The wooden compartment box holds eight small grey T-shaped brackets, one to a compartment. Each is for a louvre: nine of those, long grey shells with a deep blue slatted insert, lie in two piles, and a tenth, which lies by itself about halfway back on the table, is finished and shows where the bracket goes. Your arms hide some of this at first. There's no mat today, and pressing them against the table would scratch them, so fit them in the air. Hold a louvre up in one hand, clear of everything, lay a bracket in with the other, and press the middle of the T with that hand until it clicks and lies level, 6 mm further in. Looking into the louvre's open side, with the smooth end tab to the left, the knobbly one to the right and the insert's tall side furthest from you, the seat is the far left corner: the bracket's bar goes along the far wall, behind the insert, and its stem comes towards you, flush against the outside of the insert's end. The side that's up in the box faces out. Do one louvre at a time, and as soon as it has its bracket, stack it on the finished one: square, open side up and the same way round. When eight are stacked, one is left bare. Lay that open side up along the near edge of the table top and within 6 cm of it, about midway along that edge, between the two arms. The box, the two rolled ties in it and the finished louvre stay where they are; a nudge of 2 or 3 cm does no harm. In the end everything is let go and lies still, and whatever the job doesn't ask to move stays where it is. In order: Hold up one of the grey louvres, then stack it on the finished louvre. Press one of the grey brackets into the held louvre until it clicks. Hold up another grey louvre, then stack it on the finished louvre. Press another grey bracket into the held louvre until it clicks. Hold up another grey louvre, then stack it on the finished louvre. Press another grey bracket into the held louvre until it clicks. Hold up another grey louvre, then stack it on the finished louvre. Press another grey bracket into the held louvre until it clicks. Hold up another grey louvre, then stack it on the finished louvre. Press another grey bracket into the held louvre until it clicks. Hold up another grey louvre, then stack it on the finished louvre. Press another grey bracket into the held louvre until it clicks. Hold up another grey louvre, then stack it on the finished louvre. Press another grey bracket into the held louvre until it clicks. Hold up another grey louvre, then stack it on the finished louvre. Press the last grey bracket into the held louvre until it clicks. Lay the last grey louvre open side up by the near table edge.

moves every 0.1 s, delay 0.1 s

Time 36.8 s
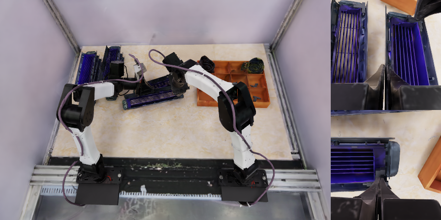C561 R503717391488591539597502526000 L475718397594531517526473407003

R506453499504500502500 L501498499
R508452500504499502500 L500502500
R520461501502495502500 L498510501498498503498
R531468502501491501500 L496515503497496505498
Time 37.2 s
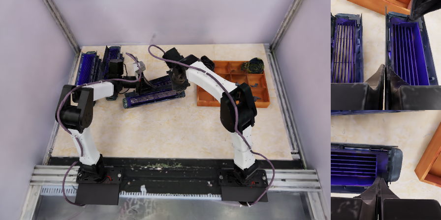C561 R503711391488591539596502526000 L477713396596525513520474405003

R542477505501487501526 L494515509498494506498
R551482506501485500526 L493512513498492506498
R551487503501483499522 L492510516498491506497
R548489502501481499500 L493505520498490505497
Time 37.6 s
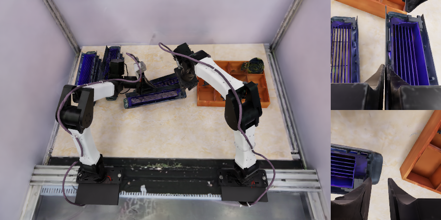C561 R514711393485593533594503535025 L478712395596524511518474405003

R545490502501480500500 L494502523498488505498
R545491503501479500500 L494500526499487505498
R533486501503484500500 L493504524499488505497
R533488499502484499500 L493505525500487505497
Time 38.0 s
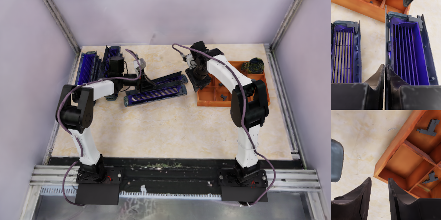C561 R528714395482595527588503548026 L478709397597522512519472406003

R535492498501483499500 L493506527500487506498
R542496498500481498500 L493505528501486506497
R536494498500486499500 L493507527501486506497
R537498497499485498500 L492512525500487507497
